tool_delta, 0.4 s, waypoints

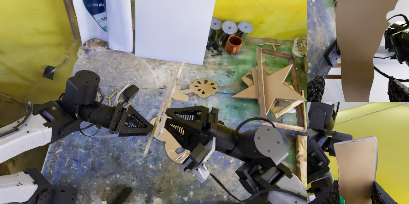R 32 486 224, -93 -22 29, 28 -94 17, 36. L -19 599 244, 94 24 -24, 18 -95 -25, 70. Camera 834, 0 88 48, 100 0 0

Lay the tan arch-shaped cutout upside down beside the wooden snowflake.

R500500500500500500464 L502501514501495498499
